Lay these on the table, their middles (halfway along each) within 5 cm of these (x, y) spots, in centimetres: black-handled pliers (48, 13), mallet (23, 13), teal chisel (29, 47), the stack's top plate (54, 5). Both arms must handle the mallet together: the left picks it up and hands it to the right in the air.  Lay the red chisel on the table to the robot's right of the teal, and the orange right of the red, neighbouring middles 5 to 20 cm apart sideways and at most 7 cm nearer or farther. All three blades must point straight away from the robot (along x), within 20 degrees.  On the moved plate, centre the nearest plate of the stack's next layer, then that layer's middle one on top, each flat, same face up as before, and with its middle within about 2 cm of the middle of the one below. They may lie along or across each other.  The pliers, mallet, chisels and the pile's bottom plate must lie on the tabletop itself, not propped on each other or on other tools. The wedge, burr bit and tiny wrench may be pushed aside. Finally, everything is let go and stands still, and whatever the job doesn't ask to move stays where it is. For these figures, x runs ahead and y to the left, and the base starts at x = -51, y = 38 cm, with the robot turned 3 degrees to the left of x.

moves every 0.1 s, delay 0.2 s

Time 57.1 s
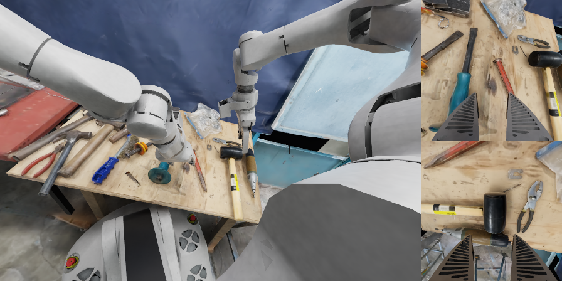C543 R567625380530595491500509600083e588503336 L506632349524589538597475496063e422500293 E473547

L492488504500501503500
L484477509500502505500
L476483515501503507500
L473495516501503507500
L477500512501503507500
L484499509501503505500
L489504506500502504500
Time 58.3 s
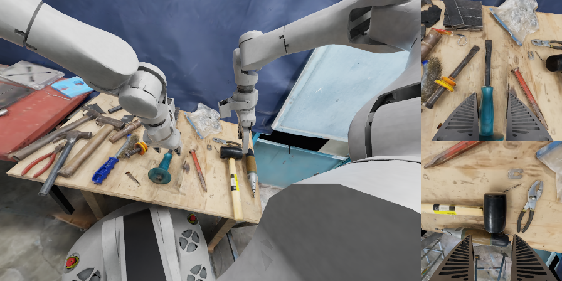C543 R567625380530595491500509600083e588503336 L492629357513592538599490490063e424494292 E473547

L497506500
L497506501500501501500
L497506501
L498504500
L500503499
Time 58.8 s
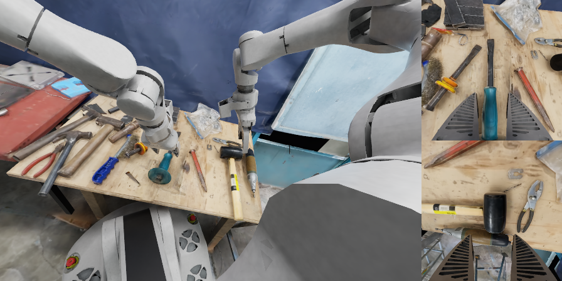C543 R567625380530595491500509600083e588503336 L490631358513592538599491490063e424495292 E473547

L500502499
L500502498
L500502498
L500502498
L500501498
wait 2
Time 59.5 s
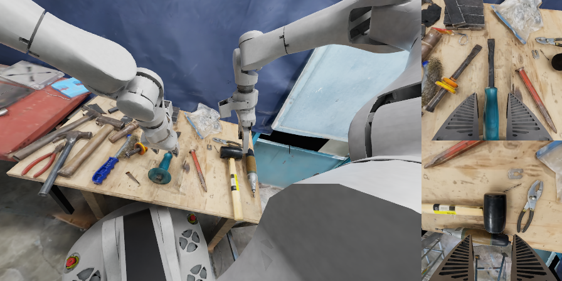C543 R567625380530595491500509600083e588503336 L490632358513592538599491489063e424497293 E473547

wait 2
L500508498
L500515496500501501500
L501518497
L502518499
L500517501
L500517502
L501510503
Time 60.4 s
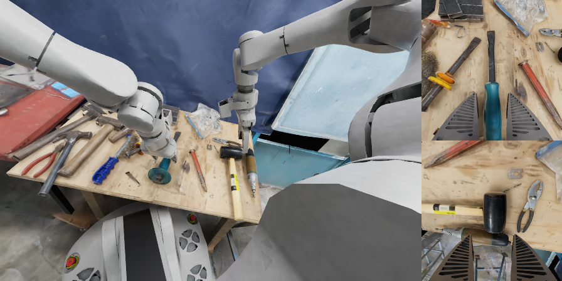C543 R567625380530595491500509600083e588503336 L490640356512592537599492488063e425500294 E473547

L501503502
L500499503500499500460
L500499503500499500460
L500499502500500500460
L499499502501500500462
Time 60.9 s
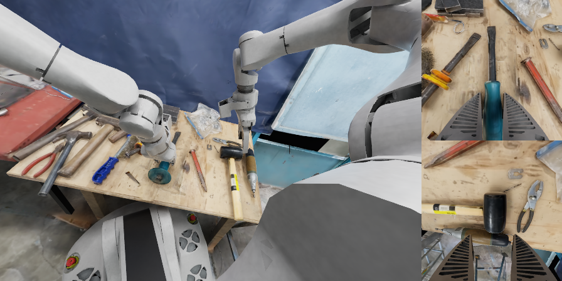C543 R567625380530595491500509600083e588503336 L490643356512592537599492488039e426503295 E473547

L499499502501499500462
L500500502500499500462
L500486502
L500472501
L500463503
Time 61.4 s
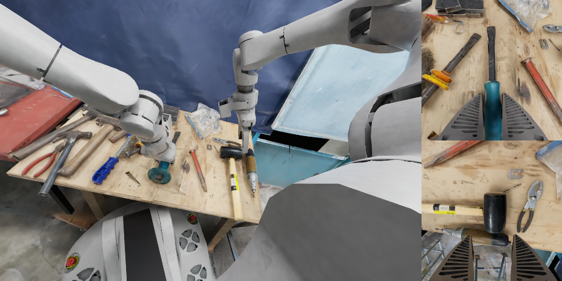C543 R567625380531595491500509600083e588503336 L490641356512592536599491489039e425501295 E473547

L499463502
L499477502
L499491502
L499498500
hold
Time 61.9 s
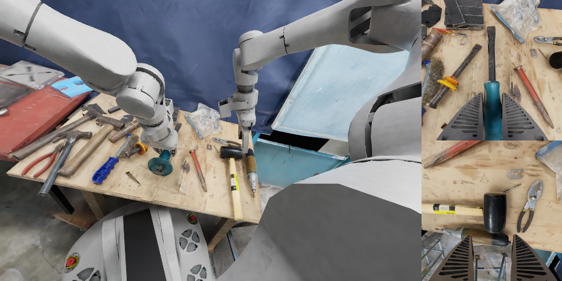C543 R567625380531595491500509600083e588503336 L490629356512592537599492489039e424494292 E473547

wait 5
L499494501
L498488500
L497485500
L497485500
L497485500
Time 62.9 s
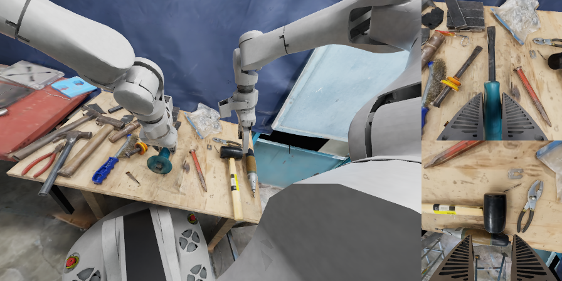C543 R567625380531595491500509600083e588503336 L489624356512592537599492489039e422491290 E473547

L496485500
L496486500
R494500500500499501462 L492491500
R488500500500497501462 L488497499
R483500501500496502481 L486500498
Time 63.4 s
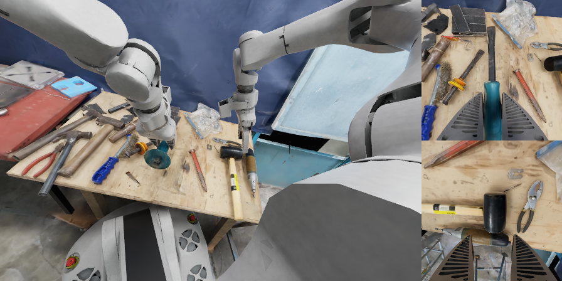C543 R567625380531595491500509600065e587503336 L487619356512592537599492489039e420487287 E473547

R482501501500495502500 L486500498500499500490
R481502500500495502500 L486499499
R480502500499495502500 L486499499
R481502499499495502500 L486499499
R482501498499496502500 L486500498
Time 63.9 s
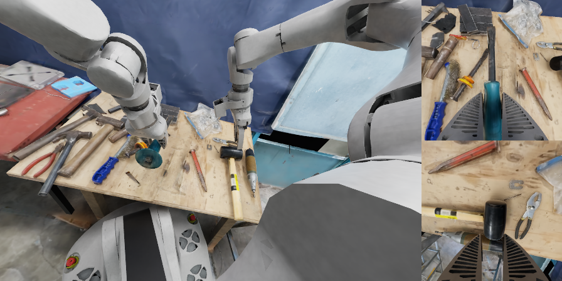C543 R559625381529595494492509599044e585503337 L479619355511592537599492490039e415486284 E473547

R481501498499496503500 L486500499501499500490
R480501499500495503500 L487499499
R480501499500495502500 L486499499
R480501499499495502500 L486499499
R481502499499495502500 L486500498
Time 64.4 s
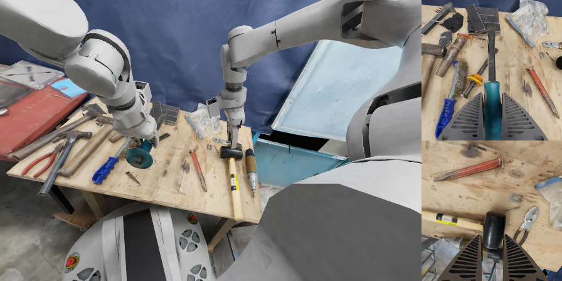C543 R552624380527596495486509599044e583503338 L473618354511592538599492491039e411485281 E473547

R481502499499496502500 L486499499
R481501498499496503500 L486499499500499500490
R481501498500495503500 L487499499
R481501498500495502500e491496503 L487500498
R480501499500495502500e489496504 L486500498
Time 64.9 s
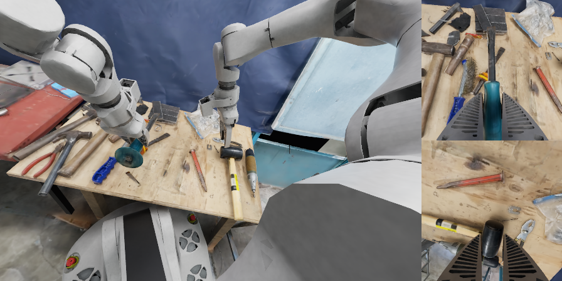C543 R544625379524597496478509597044e579502340 L465618353510592538599492492039e407485277 E473547

R482501501500495502500 L486500499
R482501500499496502500 L486499499500499500490
R480501500499496502500 L486499498
R480501498499495502500 L486500498e488504491
R481501497499495502500 L486500499e488505491
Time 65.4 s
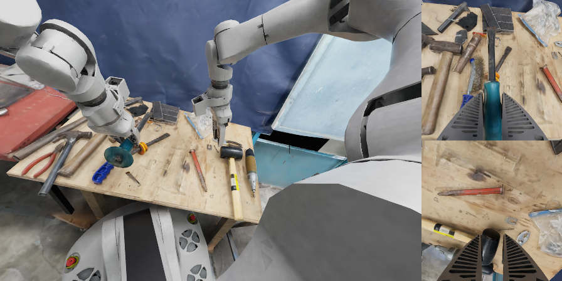C543 R536625380522597498471509595044e576502341 L458618352510592538599492493039e403485273 E473547

R482501498499496502500 L487501497
R481501498499496502500 L487502497500499499490
R481501498499495503500 L486501498
R481501497499495503500 L486500498
R481501499500495502500 L486499498
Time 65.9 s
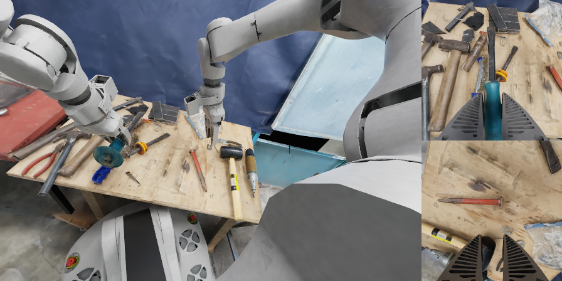C543 R530625379520598498465509593044e573502342 L451618351510592538599491494039e399486270 E473547

R481501499500495502500 L486499498500499500490
R480501500500495502500 L486499499
R480501501500495502500 L486500499
R481501500500495502500 L486500499
R482501500500495502500 L484499500
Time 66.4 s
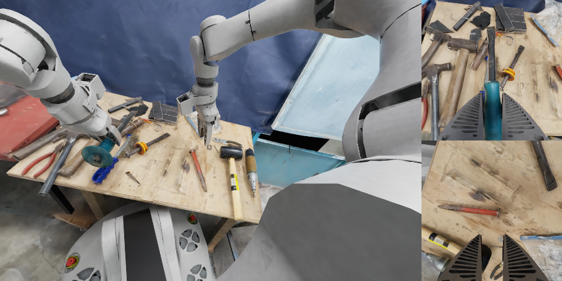C543 R522625379518598499459509591044e570502343 L445618349510592538599491495039e395486266 E473547

R481501500500495502500 L484499500500499500490
R480501500500495502500 L484499500
R480501499499495502500 L484499500e491506491
R481501499499495502500 L484499500500499500490e491506490
R481501499500495502500 L484502498
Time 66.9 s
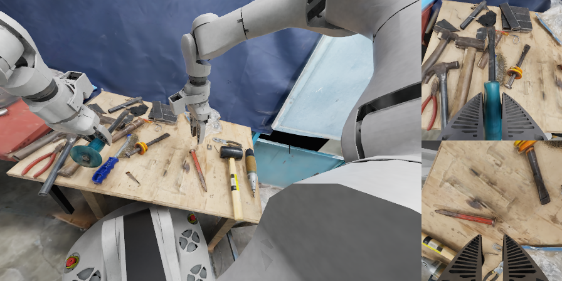C543 R513626379515599500451508587044e566503344 L437617349510592538600491495039e392486261 E473547

R481501498500495502500 L484502498500499500490
R481500499500495503500 L485501498
R481500499499495503500 L485500500
R480501500500495502500 L484500500500499500490
R481501499500495502500 L484499499
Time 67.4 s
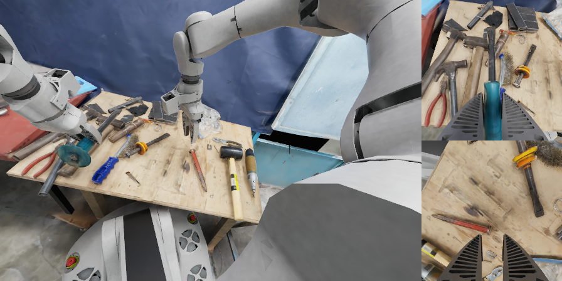C543 R507626379512599500446507584044e563504345 L431618347509592538600491496039e389488257 E473547

R481501498499495502500 L484499499500499500490
R481501499499495502500 L484499499
R481501498499495502500 L484500499501499501490
R481501497500495502500 L484500499
R481501497500496502500 L486500499500499500490
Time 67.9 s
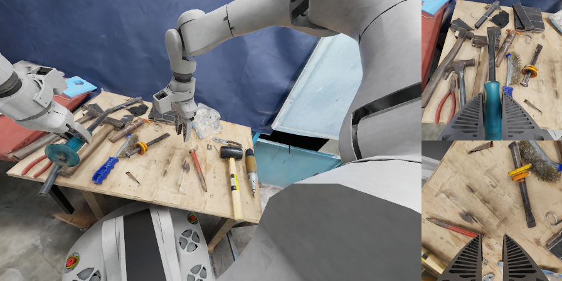C543 R499626378510600500439506579044e559505345 L422618346508592538600492498039e387488253 E473547

R481500498500495502500 L486500499
R480500499499495502500 L483499499
R480501498499495502500 L484499499e494506491
R481501498499495502500 L484500499500498500490e494507491
R481501497499495502500 L484503497
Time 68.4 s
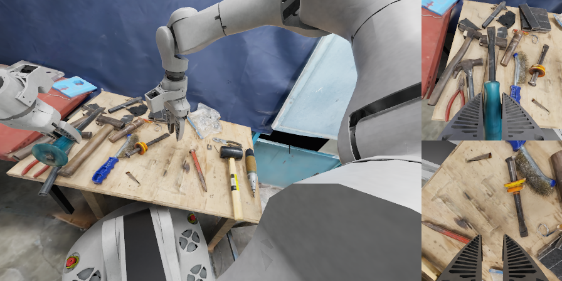C543 R492626378508600501435504576044e555506346 L416617346508592539600492498039e386489250 E473547

R481501497500495502500 L483503496
R481501497500495502500 L484501498
R481500498499495503500 L485500499
R481501498499495503500 L490500500
R481502497499495502500e489500500 L496500499
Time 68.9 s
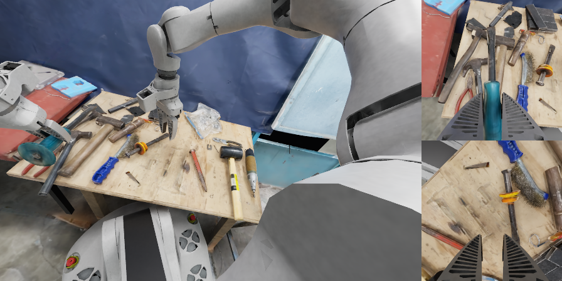C543 R483626378504600501429503570044e551507346 L409617345508592538600492500039e384491247 E473547

R481502497499495502500e488500500
R482502498500495502500
R482502497500495502500
R481502497499495502500
R481501497499495503500
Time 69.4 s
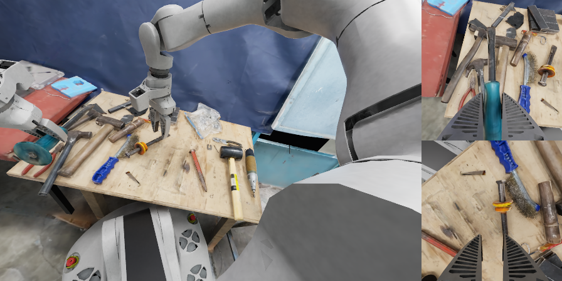C543 R477627378502600501424501565044e547508346 L408617345508592538600492500039e384491246 E473547

R484502496499495502500
R488501497500497501500
R491504497
R492507498500498501500
R492508499
